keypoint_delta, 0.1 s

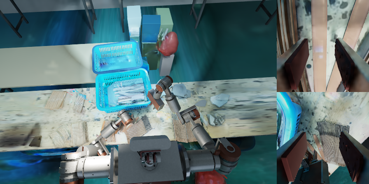R 99 1152 542, -9 100 2, 52 7 -85, 38. L -112 1366 498, 8 98 15, 89 0 -46, 30. Camera 1402, -1 86 51, 100 2 0

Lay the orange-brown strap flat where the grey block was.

R500500500502500497498499504 L498512501503501498495500502
